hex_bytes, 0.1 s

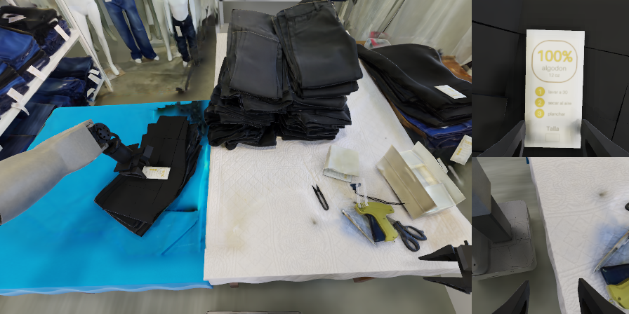R 448 619 97, -71 70 13, 18 0 98, 41. L -341 713 438, 40 92 -3, -9 0 -100, 48. Base. Head 0 55. Camera 775, -1 82 57, 100 2 0

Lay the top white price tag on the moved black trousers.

80080080080080080088D7EF8128277F2809802973800800800800800
